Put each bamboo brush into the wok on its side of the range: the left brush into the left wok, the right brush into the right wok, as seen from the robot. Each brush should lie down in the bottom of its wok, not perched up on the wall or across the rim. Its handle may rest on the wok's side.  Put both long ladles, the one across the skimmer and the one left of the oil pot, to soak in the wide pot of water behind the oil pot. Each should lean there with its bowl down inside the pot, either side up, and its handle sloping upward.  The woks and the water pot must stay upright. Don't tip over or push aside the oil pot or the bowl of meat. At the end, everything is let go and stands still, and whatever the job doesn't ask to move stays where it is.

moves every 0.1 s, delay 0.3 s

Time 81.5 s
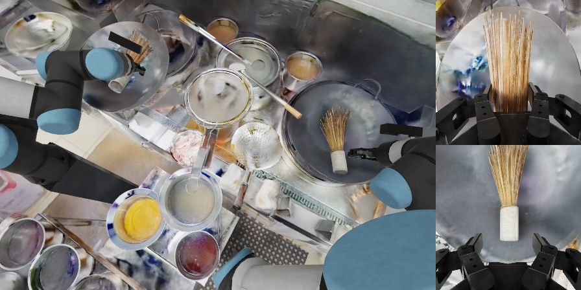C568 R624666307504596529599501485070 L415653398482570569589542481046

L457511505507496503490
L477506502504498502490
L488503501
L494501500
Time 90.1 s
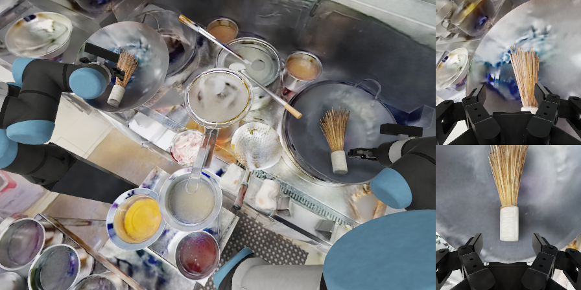C568 R624666307504596529599501485070 L396652395473559576587548494068

hold
hold
hold
hold
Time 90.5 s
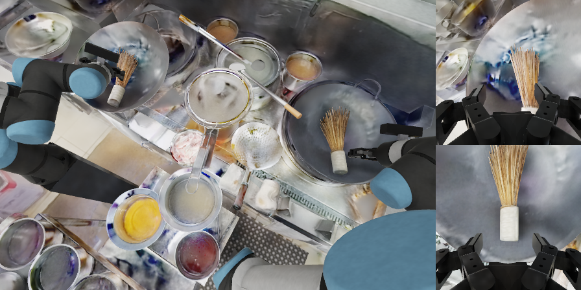C568 R624666307504596529599501485070 L396652395473559576587548494068

done
